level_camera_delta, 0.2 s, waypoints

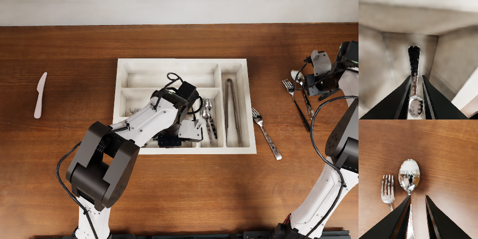R 445 861 466, -5 93 37, 98 -3 19, 29. L -27 868 277, -6 100 -3, 6 -2 -100, 22. Camera 886, 1 93 37, 100 -1 0

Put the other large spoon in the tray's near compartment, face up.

R488512490495499503501 L501494502501499499499
